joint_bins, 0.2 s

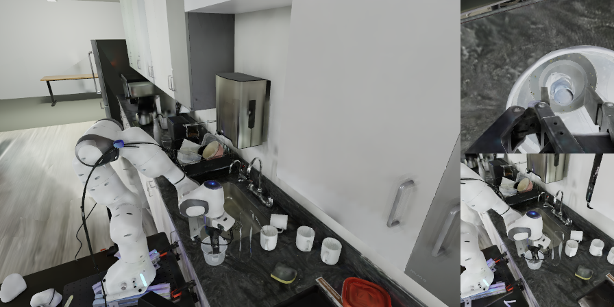R joints -11 -19 -11 -167 -7 148 0, 318 -111 189, 0 0 -100, 27 96 0, 38. Camera -8 -901 1054, 41 81 -42, 89 -46 0

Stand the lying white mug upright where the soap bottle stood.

128 111 129 132 128 107 128 117
